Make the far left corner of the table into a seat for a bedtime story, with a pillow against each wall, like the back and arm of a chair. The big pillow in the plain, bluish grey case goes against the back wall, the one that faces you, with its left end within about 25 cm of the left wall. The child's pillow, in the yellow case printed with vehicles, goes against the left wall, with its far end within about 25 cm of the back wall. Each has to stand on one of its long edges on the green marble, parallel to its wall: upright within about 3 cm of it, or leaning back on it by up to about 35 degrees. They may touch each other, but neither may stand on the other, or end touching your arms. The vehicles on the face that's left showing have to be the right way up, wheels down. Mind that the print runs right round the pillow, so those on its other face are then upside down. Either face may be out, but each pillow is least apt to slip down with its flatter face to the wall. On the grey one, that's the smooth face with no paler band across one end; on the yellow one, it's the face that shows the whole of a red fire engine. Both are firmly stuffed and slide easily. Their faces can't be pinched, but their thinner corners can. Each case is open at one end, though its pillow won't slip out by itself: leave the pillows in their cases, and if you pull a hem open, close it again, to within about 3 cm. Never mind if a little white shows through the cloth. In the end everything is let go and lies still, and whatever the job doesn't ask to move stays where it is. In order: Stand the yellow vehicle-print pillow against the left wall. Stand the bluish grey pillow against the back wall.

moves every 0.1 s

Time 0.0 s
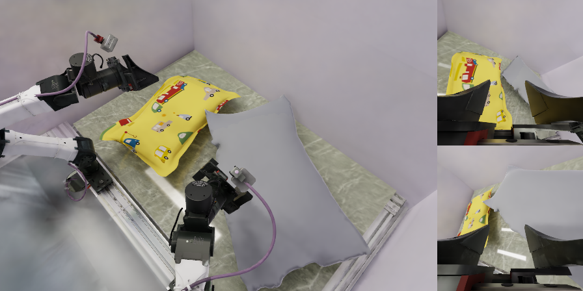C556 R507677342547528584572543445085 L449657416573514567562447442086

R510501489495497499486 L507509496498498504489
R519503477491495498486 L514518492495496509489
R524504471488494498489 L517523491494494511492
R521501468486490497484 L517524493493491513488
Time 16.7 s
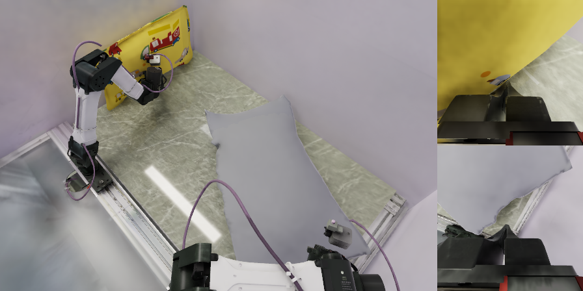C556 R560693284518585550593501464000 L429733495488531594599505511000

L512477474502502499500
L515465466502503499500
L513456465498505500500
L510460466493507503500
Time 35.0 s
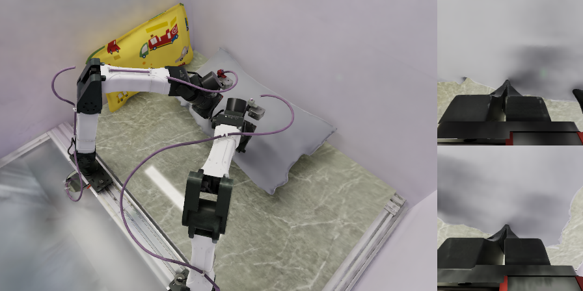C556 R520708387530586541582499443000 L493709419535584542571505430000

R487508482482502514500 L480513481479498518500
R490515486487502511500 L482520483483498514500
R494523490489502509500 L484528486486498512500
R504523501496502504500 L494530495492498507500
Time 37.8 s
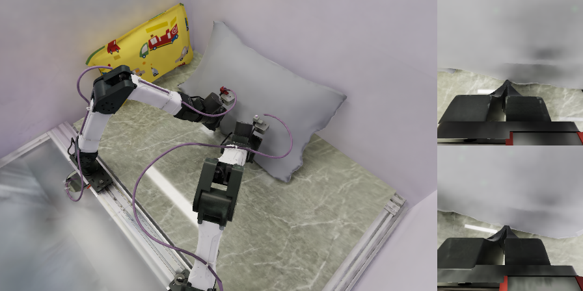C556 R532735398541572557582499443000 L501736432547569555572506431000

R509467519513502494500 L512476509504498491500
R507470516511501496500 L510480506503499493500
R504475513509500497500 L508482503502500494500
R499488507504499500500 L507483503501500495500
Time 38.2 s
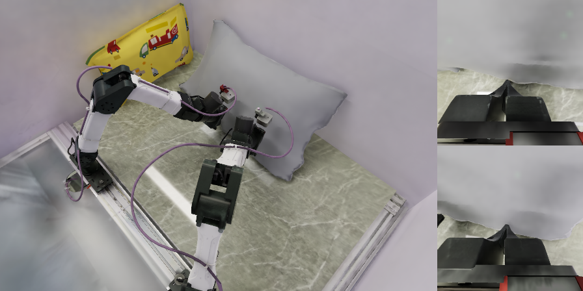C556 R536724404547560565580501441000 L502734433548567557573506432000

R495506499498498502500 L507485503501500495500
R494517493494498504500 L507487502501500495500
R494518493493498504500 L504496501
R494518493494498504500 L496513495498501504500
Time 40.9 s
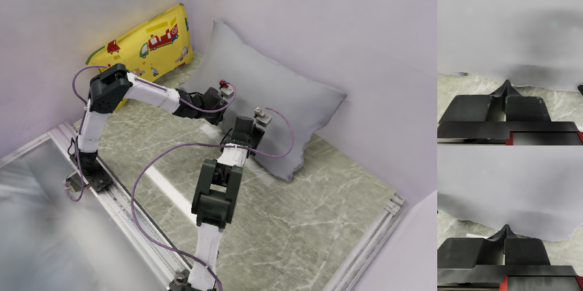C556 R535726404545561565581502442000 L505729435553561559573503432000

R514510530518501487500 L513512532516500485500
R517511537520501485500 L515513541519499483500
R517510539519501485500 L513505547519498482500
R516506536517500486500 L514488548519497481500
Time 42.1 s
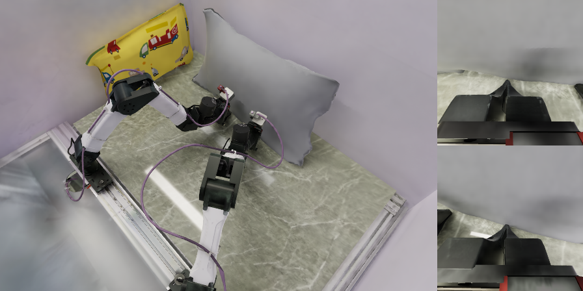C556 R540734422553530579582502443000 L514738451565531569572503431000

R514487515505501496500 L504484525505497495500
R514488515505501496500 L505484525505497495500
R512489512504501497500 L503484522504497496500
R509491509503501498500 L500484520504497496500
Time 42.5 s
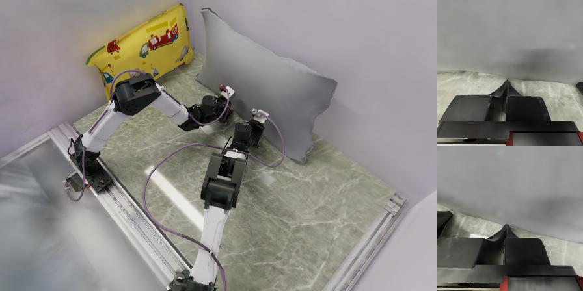C556 R542733424554528579582502443000 L516738454566529570572503431000

R507491506503501498500 L499484517503497497500
R506492506503500498500 L498484517503497497500
R506492506503500498500 L498484517503497497500
R506492506503500498500 L498484517503497497500
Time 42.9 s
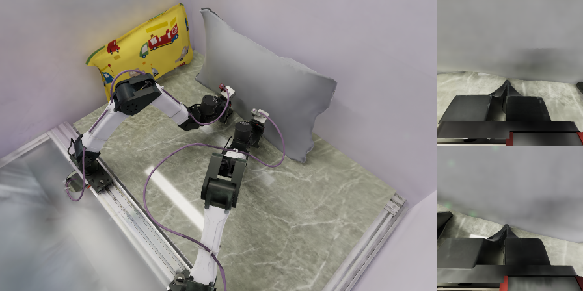C556 R543733425554527579582502443000 L516738454566529569572503430000

R506492505502500498500 L499484515503497497500
R505492504 L499485512503497497500
R503494503 L502485507502498497500
R502496502 L504485501502499496500
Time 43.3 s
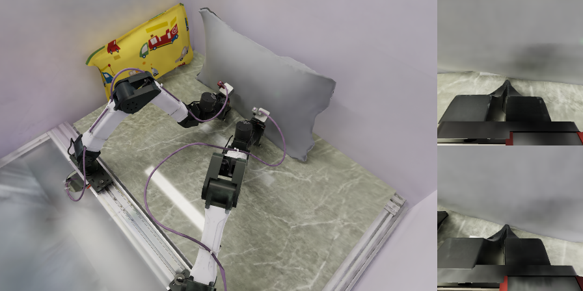C556 R544732426555526580582501443000 L514738458564529571574504432000

R501497501 L506486498502500496500
R501498500 L506486497502500496500
L506487497502500496500
L506487497502500496500
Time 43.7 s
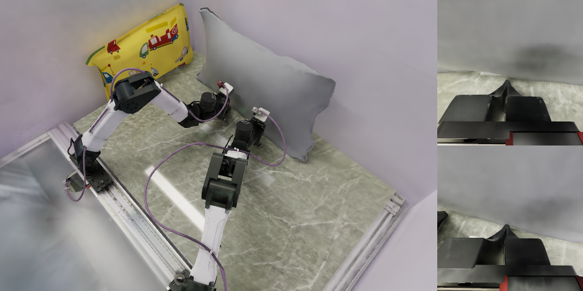C556 R544732426555525580582501443000 L513738459563528572574504433000

L506487498502501496500
L506488498501501496500
L505488500501501496500
L505489499501501497500
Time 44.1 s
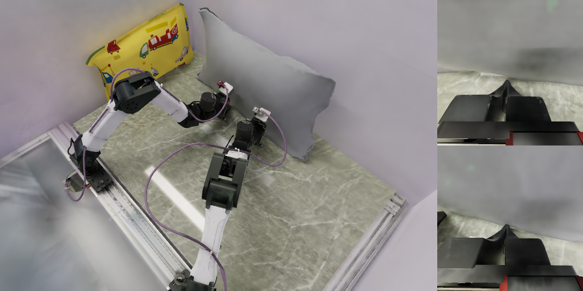C556 R545731426555525580582501443000 L514737459563527573575504434000

R497500501 L504491499
R496501501 L503493499
R495502501 L502495499
R495503500 L501496499
R496503500 L501496499
R498503499 L501496499
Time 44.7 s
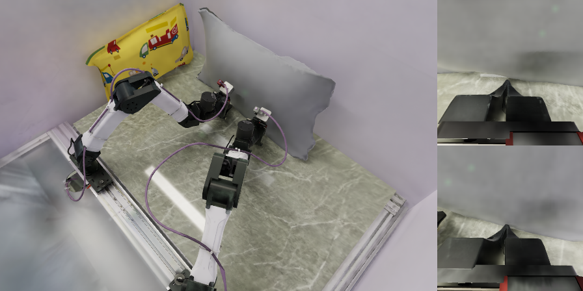C556 R545731426556524580582502442000 L514736459564526573575503434000

R499503499 L501496499
R499503499 L500498499
R499503499 L499502499
R499503499 L499505499
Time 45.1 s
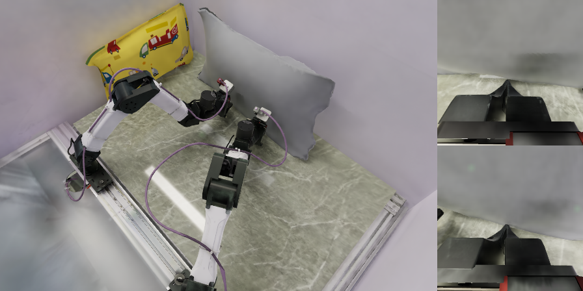C556 R545731426556524580582502442000 L515733459564524573575503434000

R499503499 L498507499
R499502499 L498507499
R499502499 L498506499
L499506499
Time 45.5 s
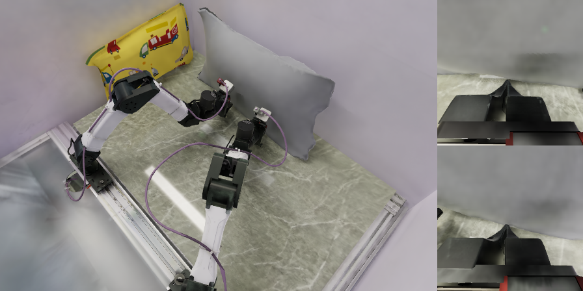C556 R545731426556525579582501442000 L515733459564524573575503434000

L499506499
L499506499
L499506499
R491498490 L490504490
R483496481 L481501481
R476490470500500501514 L470496473499501502514
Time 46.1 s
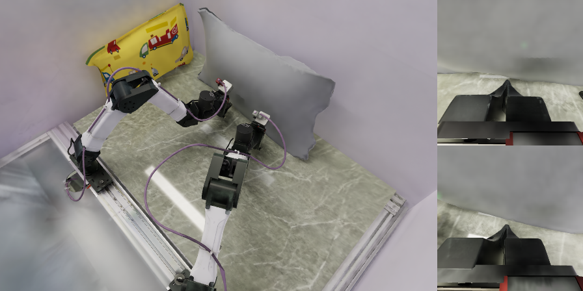C556 R543735422555528579582500443000 L513732457565524572574503433001

R473473468503500500509 L464493468498501503509
R480471477503500500509 L472497476498500502509
R484463477504501500517 L470495480497500504517
R487458475504501501519 L465497480496501505519
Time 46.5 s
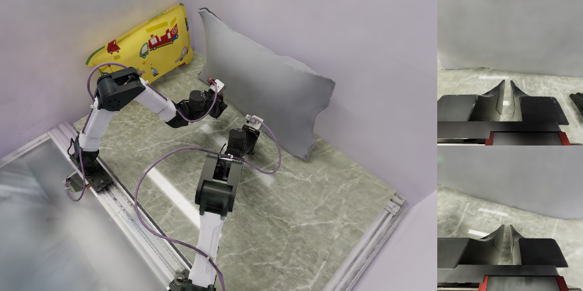C556 R536731413553531579584499445021 L507724450567522571572502431021

R485457465502500502533 L457498477494502508533
R483455464502500502520 L456496475494503509521
R482458464500499503533 L458496475493504510533
R481466464498498503520 L456503474492504512520
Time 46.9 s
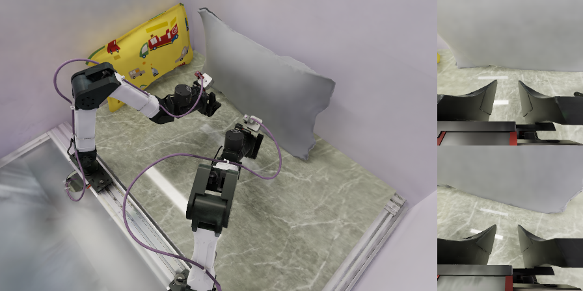C556 R532717402552531580584500445059 L497711444570522568570501429059

R479473462496497504534 L455510474491504514533
R478477460495497504521 L454514473490504515521
R483487471496497504515 L464525479491503515514
R488495483497498503500 L475534485492501514500
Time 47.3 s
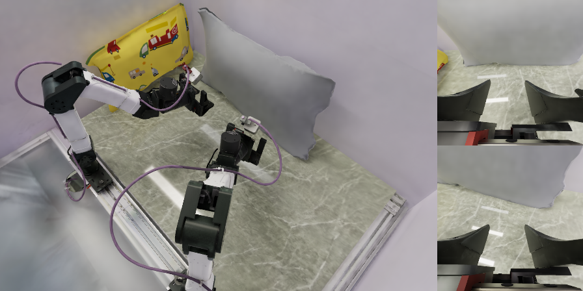C556 R529707393550533580585500447085 L489701438572524565567500425085

R492504492497499503500 L483544491492500514500
R494511494496499503500 L485549493492500514500
R494509495497499503500 L486546495493499512500
R494506496 L487543494494499511500
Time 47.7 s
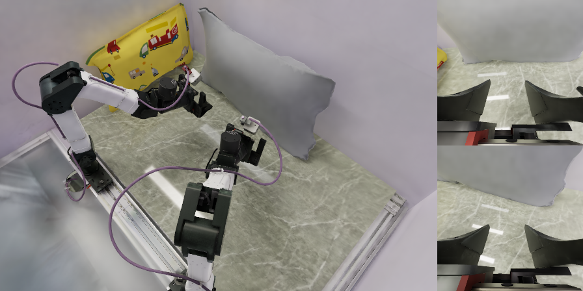C556 R528709392549535579585500447085 L487704437572528563566501425085

R495505497 L488538496495499510500
R497502498 L492528498496499507500
R498499499 L496513500498499504500
R500497500
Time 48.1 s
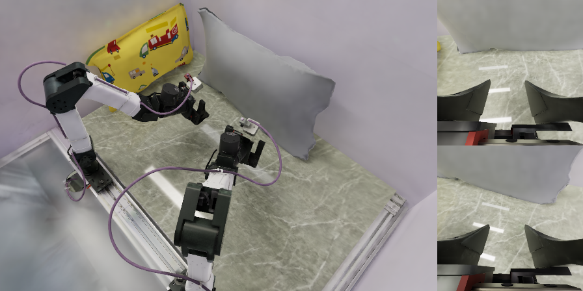C556 R527710391548537579585501448085 L484714435569538562566503425085

R500497500 L500497501
R500497500 L501496501
R500496500 L501496501
R501497501 L501496501
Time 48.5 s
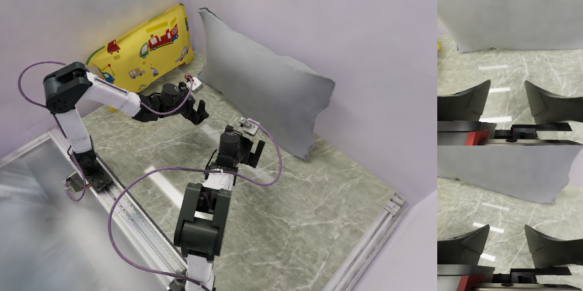C556 R527710391548537579585501448085 L484714435569538562566503425085

R501498501 L501496501
L501496501
L501496501
L501496501
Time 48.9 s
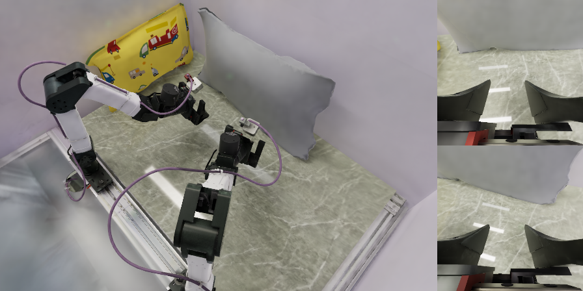C556 R527710391548537579585501448085 L484714435569538562566503425085

L501496501
L501496501
L501496501
L501496501
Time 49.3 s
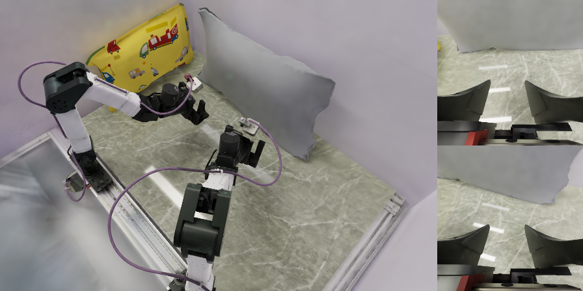C556 R527710391548537579585501448085 L484714435569538562566503425085

L501496501
L501496501
L501496501
L501496501
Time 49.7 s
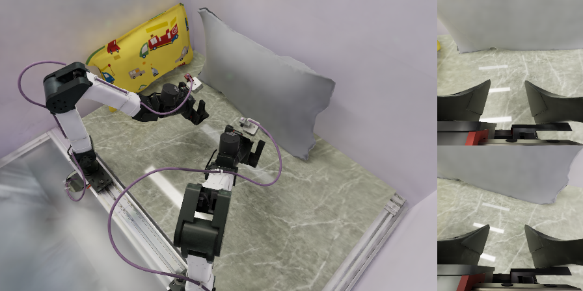C556 R527710391548537579585501448085 L484714435569538562566503425085

L501496501
L501496501
L501497501
done
